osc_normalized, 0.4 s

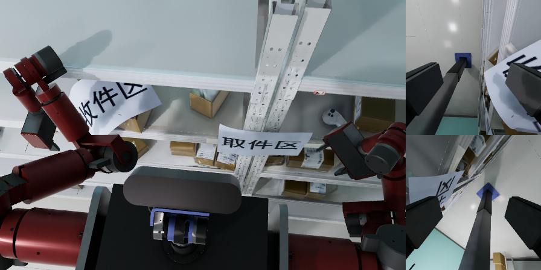R 336 -385 107, 12 27 -96, -71 -65 -27, 78. L 318 428 152, -3 -1 -100, 100 -1 -3, 78. Camera -93 -42 1127, 42 4 -91, 10 -100 0

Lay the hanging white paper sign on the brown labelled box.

[0.177, 0.160, 0.026, 0.352, 0.164, -0.713, -1.00, 0.000, 0.000, 0.000, 0.000, 0.000, 0.000, -0.99]
